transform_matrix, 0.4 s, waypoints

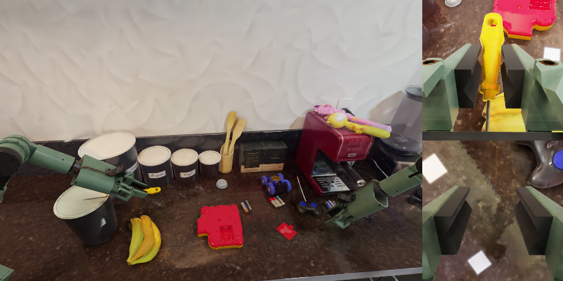R 554 -424 75, 26 33 -91, 84 -54 4, 35. L 572 226 209, 25 -67 -70, -96 -27 -9, 16. Base. Camera 98 -2 690, 85 0 -53, -1 -100 -1
right matrix: 0.478 0.841 0.255 0.554 0.774 -0.540 0.330 -0.424 0.415 0.040 -0.909 0.075; gripper: 0.035
left matrix: 0.125 -0.960 0.251 0.572 -0.691 -0.266 -0.672 0.226 0.712 -0.089 -0.697 0.209; gripper: 0.016
base: 0.000 0.000 0.000

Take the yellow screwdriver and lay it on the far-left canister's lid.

right matrix: 0.658 0.698 0.281 0.558 0.642 -0.716 0.275 -0.532 0.393 -0.001 -0.919 0.068; gripper: 0.036
left matrix: 0.231 -0.918 0.323 0.563 -0.626 -0.394 -0.673 0.333 0.745 -0.047 -0.666 0.225; gripper: 0.000
base: 0.000 0.000 -0.004
